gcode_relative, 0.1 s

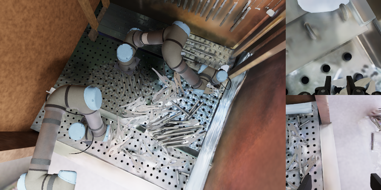R 375 -535 554, 48 0 -88, 0 -100 0, 87. L 692 525 61, 7 15 -99, 92 -40 0, 27. Camera 380 -106 1586, -9 17 -98, 88 48 0

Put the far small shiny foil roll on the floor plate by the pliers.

T2 G91 G1 X0.0 Y0.0 Z-8.3 A0.0 B0.0 C0.0 S0.4
